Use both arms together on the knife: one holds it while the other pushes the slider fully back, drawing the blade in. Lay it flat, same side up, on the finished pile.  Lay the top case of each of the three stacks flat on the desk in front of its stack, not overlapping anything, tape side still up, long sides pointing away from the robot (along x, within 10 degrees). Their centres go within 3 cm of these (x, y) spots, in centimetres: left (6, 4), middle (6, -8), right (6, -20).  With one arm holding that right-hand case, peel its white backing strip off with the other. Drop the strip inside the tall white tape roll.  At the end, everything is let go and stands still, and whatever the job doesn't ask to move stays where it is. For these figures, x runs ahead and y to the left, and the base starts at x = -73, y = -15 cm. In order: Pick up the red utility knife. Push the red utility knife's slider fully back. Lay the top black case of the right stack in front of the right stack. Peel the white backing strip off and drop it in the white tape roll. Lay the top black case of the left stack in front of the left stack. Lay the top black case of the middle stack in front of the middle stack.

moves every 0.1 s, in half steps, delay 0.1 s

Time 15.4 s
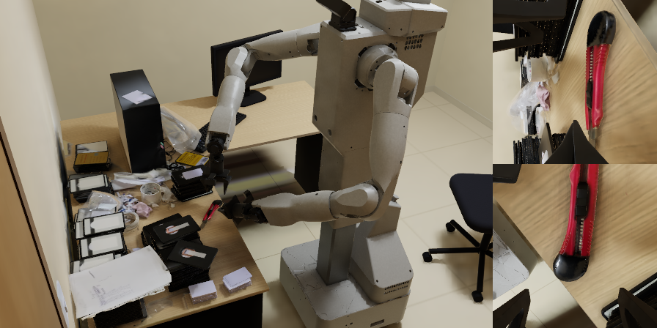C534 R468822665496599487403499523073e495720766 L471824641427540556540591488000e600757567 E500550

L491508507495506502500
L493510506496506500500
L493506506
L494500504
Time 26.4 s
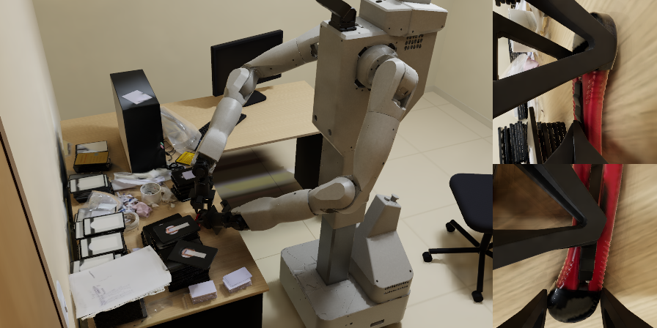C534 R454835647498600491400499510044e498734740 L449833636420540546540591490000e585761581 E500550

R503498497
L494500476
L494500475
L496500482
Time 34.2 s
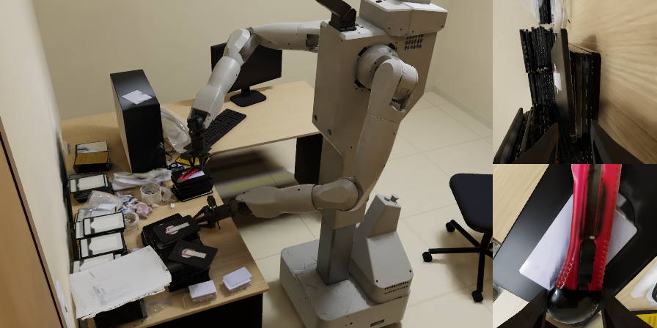C534 R447811695495600492412499547055e497706783 L444828622406525477524597506027e590772598 E500550

R505502504 L474502495
R504476506 L484494496499500504480
R502454505 L492488497497500508480
R496450501 L498492499498500506489e505504510
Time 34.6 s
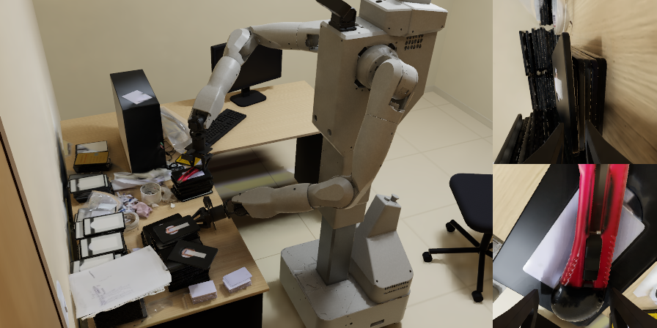C534 R450811697498600493412501547058e497704783 L441826621405522477521598505004e587771601 E500550

R484446496 L501494498500500506496e504488525
R494456498 L501490503499500508500
R504460499 L506494506498500506500
R504466501 L505492504498500506497
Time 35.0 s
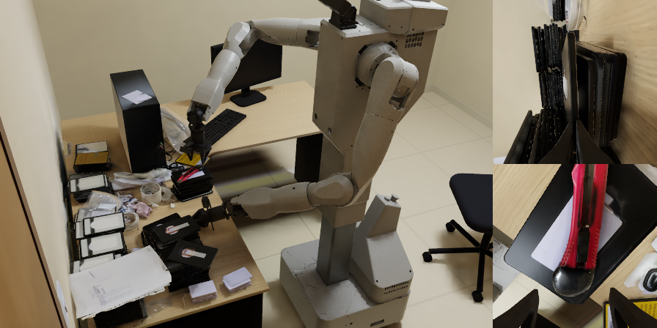C534 R447802696495599491412500547058e496698785 L440824620404516477515599504003e587770604 E500550

R501470503 L502490505498500506497
R499482502 L500484506499500508497
R499492502e498484493 L499484504497500508497e493478519
R500496500e497486490 L501488503e495480515
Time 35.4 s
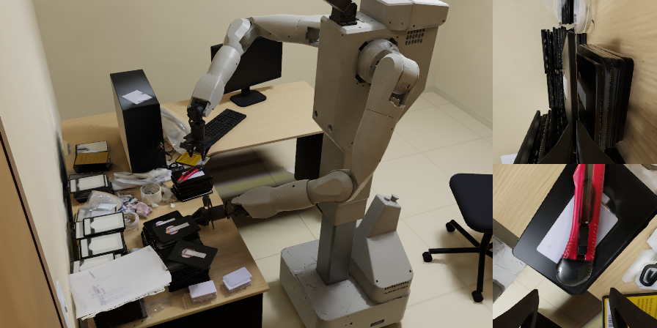C534 R447799696495599491412500547058e497695785 L440822620403511477510599503003e586768606 E500550

R502494501 L503484503498500510497
R504496499 L499476502498500518497
R504500499 L499488502498500512497
R504502499 L502500505
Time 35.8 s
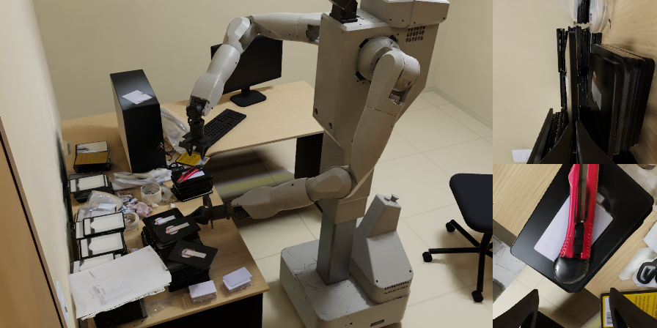C534 R446798696495600492412499548058e496694784 L440820620403503477503600501003e586766609 E500550

hold
hold
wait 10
R506498472499510502500 L528498510500504500497
R513500447497520501500 L556500521501508498497
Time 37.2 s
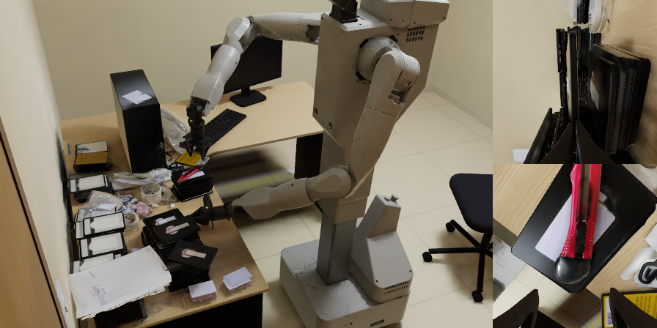C534 R446799696494600493414498551058e496695783 L441819622403502477502600502003e588767608 E500550

R522500427496520499500 L573504522501510496497
R524500422496520501494 L583518513500508494497
R522502427497522501494 L581516510499508496497
R523504430497522501495e504554465 L575506517501510496497
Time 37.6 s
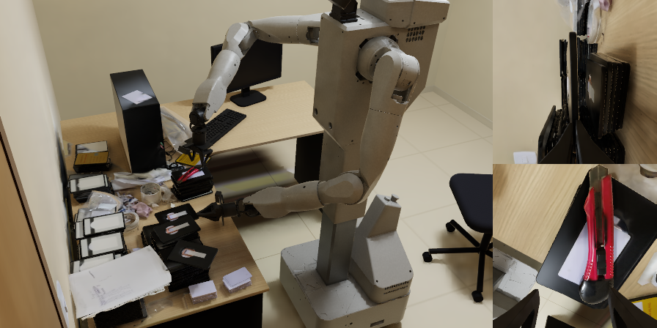C534 R449799683491599492424498564053e495700777 L454820627401504484504600502003e599769602 E500550

R521504429497522501500e505556463 L573504520501510496497
R526508429496524499500 L573504520501510496497
R532514431497522497500 L572504520499510496497
R523508432497522501492 L574508518499510496497
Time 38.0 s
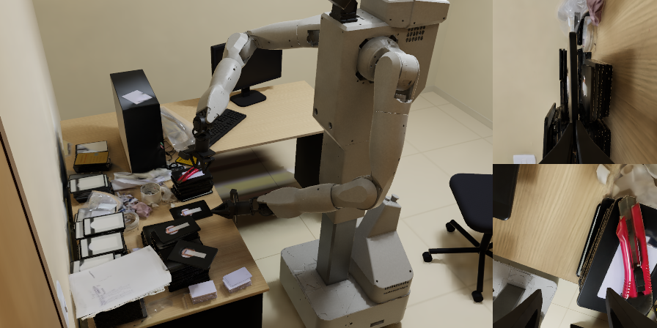C534 R454800670490599492435499576053e495708769 L467820633400506492505600503003e610769595 E500550

R515500429497524503492 L577508517501508496497
R513496428495522502500 L572508518501508496497
R515508429497520501500 L550532514501508498497
R517520430497522501500 L530554505
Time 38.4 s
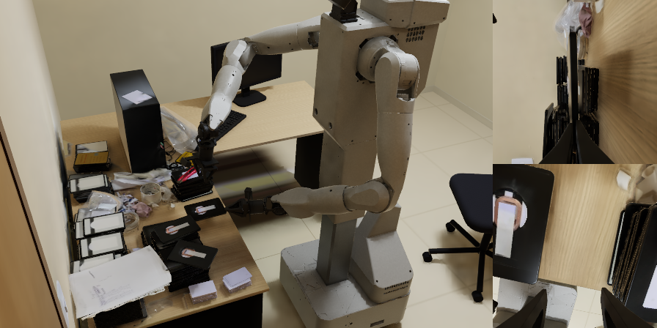C534 R456801657486599492448499585045e494713760 L480822637400506498506600503003e618768592 E500550

R513518447497516501500e508538454 L516554497499502496497
R516530450498512499500e514544456 L505532504
R513546454498512499500 L499518504
R504542472502510501500 L496512501
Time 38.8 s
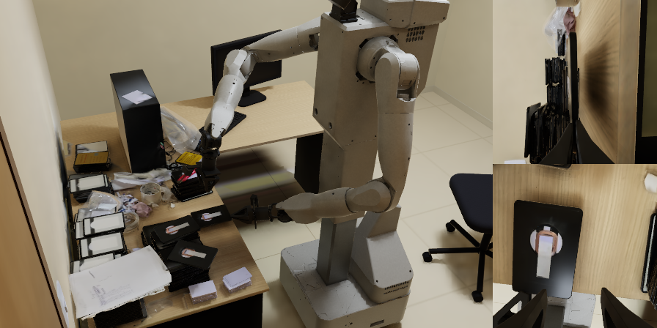C534 R458806646485598492458501591045e495720750 L483831637400508499508600503003e619769594 E500550

R510544472500506500500 L496514499
R506544470500506500500 L497514497
R501546473499508502500e522540463 L494514498
R504528482e520532480 L496508499
